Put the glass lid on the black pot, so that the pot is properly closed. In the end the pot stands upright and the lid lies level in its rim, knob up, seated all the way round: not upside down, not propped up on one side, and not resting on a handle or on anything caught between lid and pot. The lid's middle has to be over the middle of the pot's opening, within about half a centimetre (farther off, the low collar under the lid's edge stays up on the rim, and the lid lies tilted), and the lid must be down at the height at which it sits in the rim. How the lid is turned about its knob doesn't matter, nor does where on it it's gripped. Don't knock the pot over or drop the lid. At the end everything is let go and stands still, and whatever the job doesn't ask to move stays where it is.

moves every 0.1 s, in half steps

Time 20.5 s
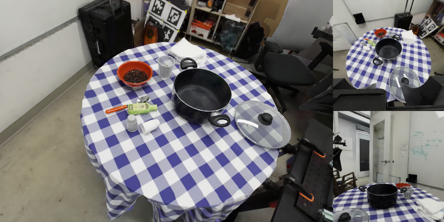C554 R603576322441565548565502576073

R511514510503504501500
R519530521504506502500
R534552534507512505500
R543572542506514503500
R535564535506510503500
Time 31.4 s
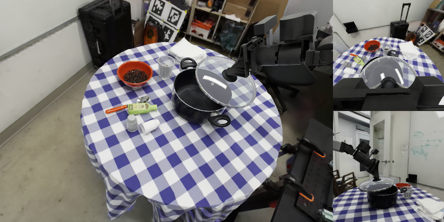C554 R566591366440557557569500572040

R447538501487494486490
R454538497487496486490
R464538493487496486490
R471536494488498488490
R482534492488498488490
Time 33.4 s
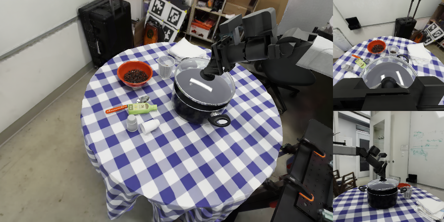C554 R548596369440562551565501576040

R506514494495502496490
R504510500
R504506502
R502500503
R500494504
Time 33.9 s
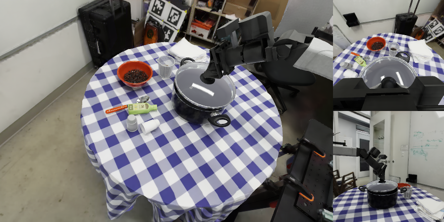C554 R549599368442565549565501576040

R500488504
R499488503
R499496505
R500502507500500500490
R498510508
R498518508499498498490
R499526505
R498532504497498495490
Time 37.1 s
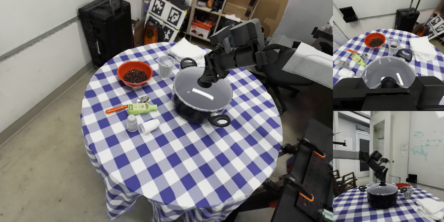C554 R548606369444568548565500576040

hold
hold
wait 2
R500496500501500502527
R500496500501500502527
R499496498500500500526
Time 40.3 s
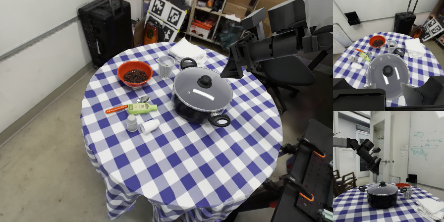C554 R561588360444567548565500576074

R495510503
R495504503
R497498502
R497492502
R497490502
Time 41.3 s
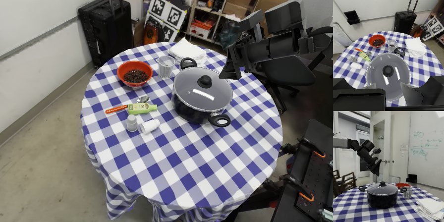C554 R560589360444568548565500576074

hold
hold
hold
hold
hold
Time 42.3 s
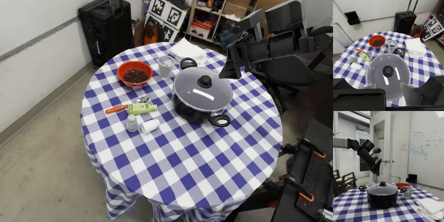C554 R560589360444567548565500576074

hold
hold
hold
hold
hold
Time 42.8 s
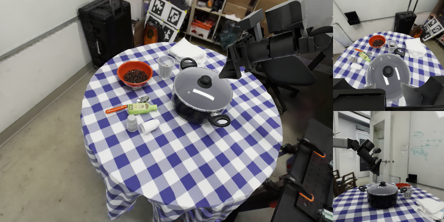C554 R560589360444567548565500576074

done
